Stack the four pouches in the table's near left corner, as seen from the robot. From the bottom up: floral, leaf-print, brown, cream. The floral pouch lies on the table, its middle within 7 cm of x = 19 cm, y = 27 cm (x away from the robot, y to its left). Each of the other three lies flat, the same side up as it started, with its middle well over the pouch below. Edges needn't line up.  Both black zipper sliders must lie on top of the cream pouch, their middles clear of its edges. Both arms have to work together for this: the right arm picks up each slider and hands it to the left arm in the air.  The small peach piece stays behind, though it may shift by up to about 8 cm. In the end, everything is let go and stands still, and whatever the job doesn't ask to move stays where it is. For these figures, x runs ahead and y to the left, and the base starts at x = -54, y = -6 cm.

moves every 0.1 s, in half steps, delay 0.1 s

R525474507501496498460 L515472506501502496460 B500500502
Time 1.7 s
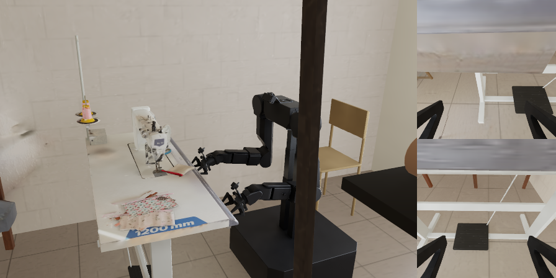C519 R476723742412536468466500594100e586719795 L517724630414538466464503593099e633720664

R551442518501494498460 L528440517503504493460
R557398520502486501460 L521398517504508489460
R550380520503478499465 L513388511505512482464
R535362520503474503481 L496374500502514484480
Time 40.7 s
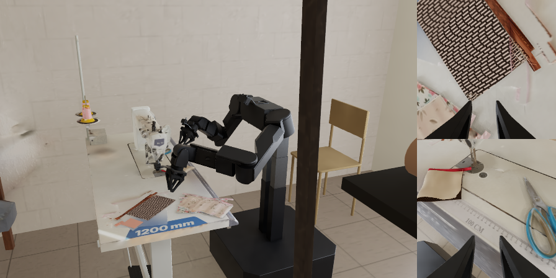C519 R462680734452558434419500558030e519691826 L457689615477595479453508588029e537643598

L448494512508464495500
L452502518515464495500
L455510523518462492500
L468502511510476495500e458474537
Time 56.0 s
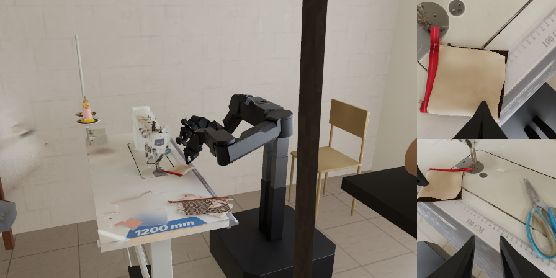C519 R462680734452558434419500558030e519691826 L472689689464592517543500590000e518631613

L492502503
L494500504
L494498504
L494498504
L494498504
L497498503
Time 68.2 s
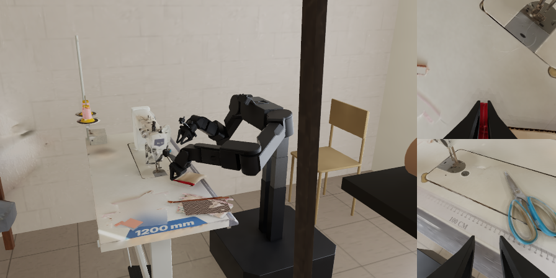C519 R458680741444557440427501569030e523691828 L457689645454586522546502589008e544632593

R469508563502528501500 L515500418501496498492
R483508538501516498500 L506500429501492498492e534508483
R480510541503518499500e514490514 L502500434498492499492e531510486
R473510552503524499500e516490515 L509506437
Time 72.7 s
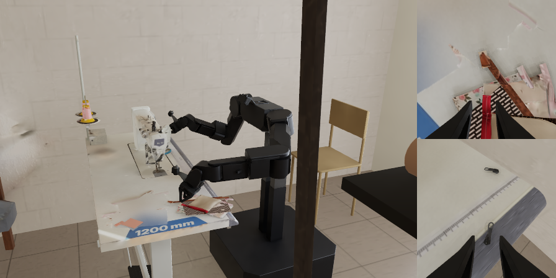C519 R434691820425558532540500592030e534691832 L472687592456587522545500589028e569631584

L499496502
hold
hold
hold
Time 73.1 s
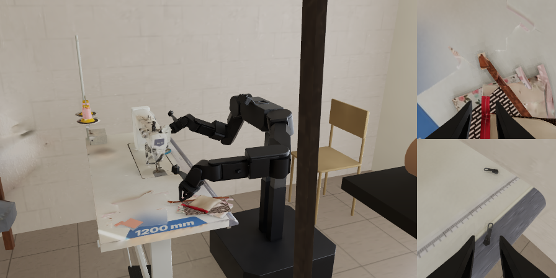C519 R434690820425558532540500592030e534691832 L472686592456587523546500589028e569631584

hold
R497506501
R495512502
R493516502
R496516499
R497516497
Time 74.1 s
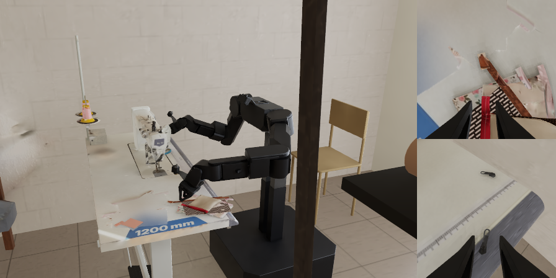C519 R432692822424556535541499591030e534692831 L472686592456587523546500589028e569631584

R505532491
R505532491
R505536491498498495500
R507538492498498495500
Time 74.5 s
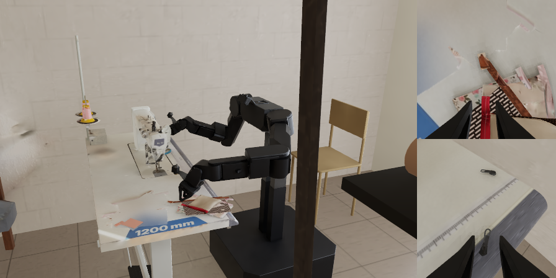C519 R432694822424555535541500591030e534693830 L472686592456587523546500589028e569631584

R507538492498498495500
R510540491496498494500
R509542493497498492500
R500500500500500500500
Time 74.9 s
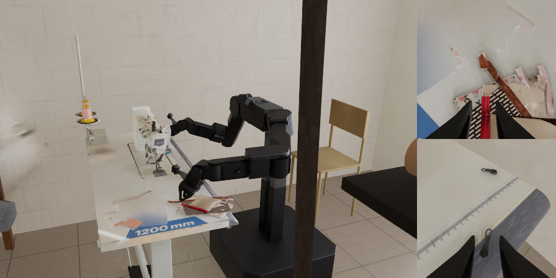C519 R431695822423554535541500591030e535694830 L472686592456587523546500589028e569631584

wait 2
R503510497
R503512497
R503512497
R501510498498500499471
R501508498500500500471
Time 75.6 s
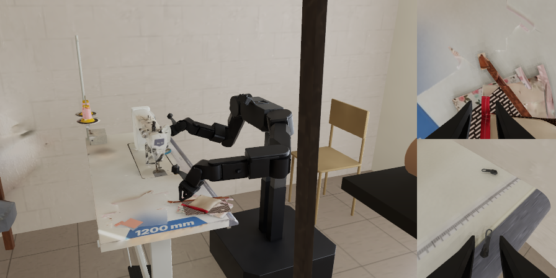C519 R431695822423553535541500591017e535694830 L472686592456587523546500589028e569631584

R503508499501500498484
R503510497499498497494
R501508496499498497494
R501506498500500500494
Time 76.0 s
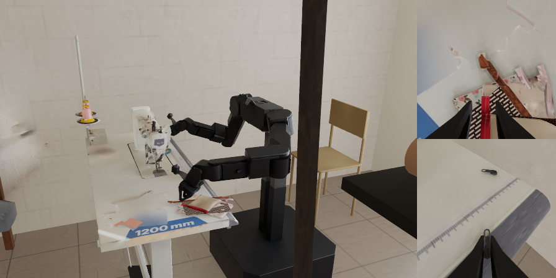C519 R431695822423553535541500591008e535694830 L472686592456587523546500589028e569631584

R501478498
R501452498
R500456496
R495462496502498507494
R497474492502498507494
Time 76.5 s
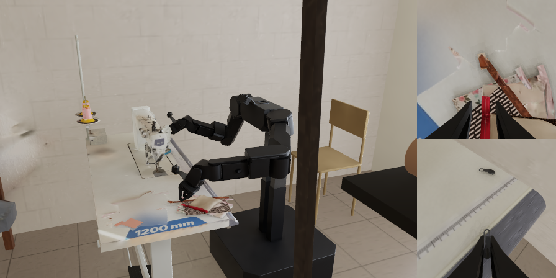C519 R432693823425557535542499591008e533692831 L472686592456587523546500589028e569631584

R498478493502498507494
R498478493502498507494
R498478493500498506494
R498482495
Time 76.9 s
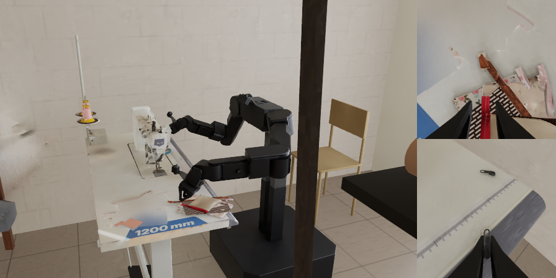C519 R432692822425556534541499591008e533692831 L472686592456587523546500589028e569631584

R497490497
R498494499
hold
hold
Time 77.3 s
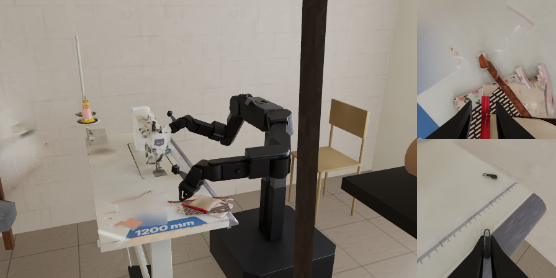C519 R432691822424555534541500591008e533692831 L472686592456587523546500589028e569631584

hold
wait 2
R505490483501488498494 L501500530505512504500
R509478467501474498494 L504500562510524508500
R512474470502476501494 L505504564510522506500
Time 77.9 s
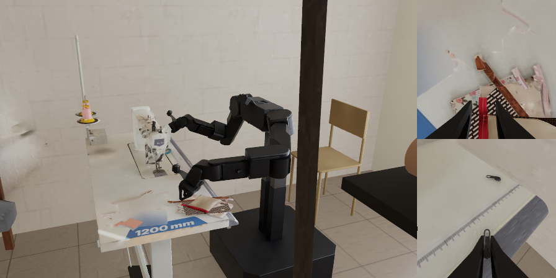C519 R431688819422555529535500594008e533691832 L472685595455585526550500587028e569631584

R521490463502480501494 L507510569509524504500
R524508439499474497494 L510514575511526504500
R524510434500474496494 L507512576510526506500
R524510432500474496494 L506512578510526506500
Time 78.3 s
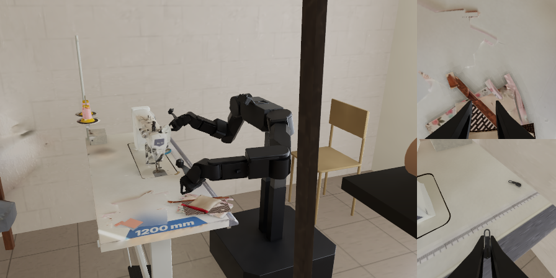C519 R434684809417553516518499598008e535689834 L474684607456580540564497577028e568632584

R525512424500472496494 L504512583510528506500
R528516427500474496494 L505514581509528504500
R528516427500472496494 L505514581509528504500
R527518425500472496494 L505512581510528506500e477534508
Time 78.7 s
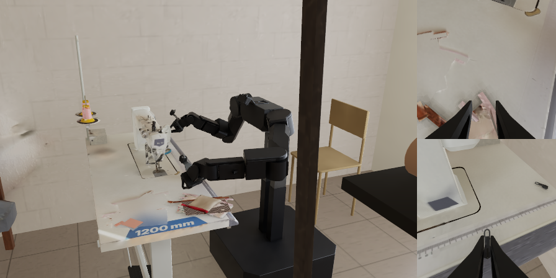C519 R437683798415553503502498600008e536689835 L474684619459575551575496566028e567635584

R528518429500474496494 L506512578509526505500e479536509
R526516427498472495494 L507512582510526506500
R528514423498472495494 L506508584510528506500
R526514428500474496494 L506508579510526506500
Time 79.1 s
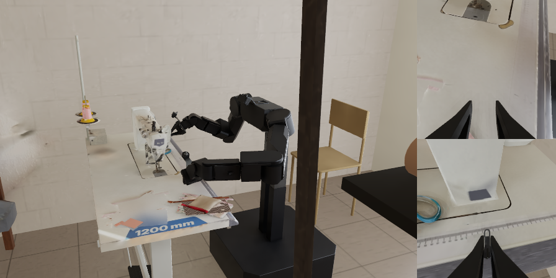C519 R441684784417554488484497599008e536689835 L475685631465570562585496553028e563639585

R526510427500472496494 L508512578510528506500
R523506423499472497494e486514486 L512512580511528504500
R522504427498474499494e485516483 L507512576511526504500
R522506427497474497494 L508510578510526506500
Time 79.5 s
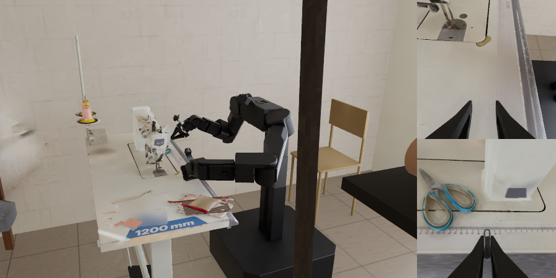C519 R446684769421555472464496593008e533689833 L476685646474563573594498535028e557643588

R525508424498472495494 L506510579510526506500
R522504427497474497494 L509510576510526506500
R524504428497472497494 L504508551507516503500
R525508424499472497494 L503510520503506499500
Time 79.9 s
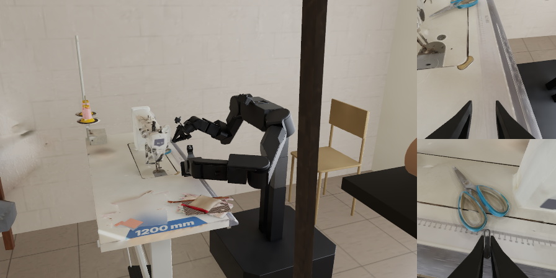C519 R449684755429556458447497585008e528690831 L477685658483558580598501520028e551647591

R523506430499474497494 L502508505
R525506426497472497494 L502508505
R525506424498472495494e468520466 L502508505
R522508427500474496494e468522462 L502508505
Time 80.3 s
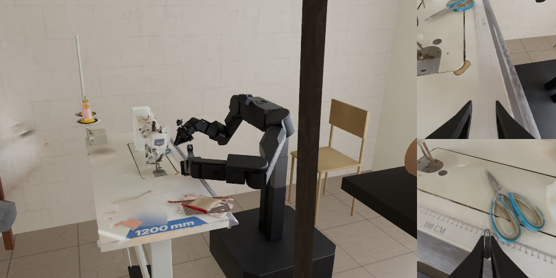C519 R453684744436556447434496575008e523691828 L477685659483558580598501520028e550648591

R520508426498474495494 L503508503
R520510426500474494494 L503508503
R515514433500476494494 L501506503
R514516430498476493494
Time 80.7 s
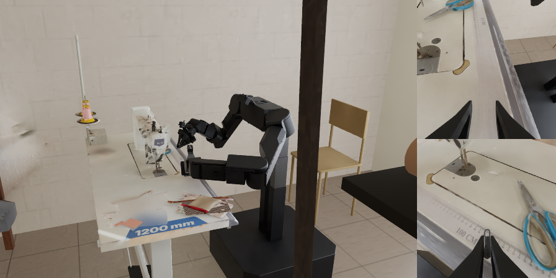C519 R458683729447556436421496561008e515694822 L477685659484557580598500520028e550648591

R514518430500476494494
R514516430498476493494
R514514430501476492494
R515516429503474493494
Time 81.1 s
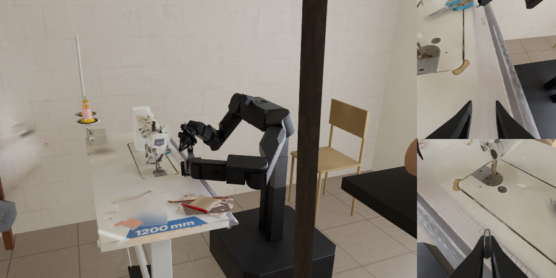C519 R462683716460556428411496546008e508695814 L477685659484557580598500520028e550648591

R514512430500476494494
R513516432500476494494
R518518427501474492494
R512516430501476492494
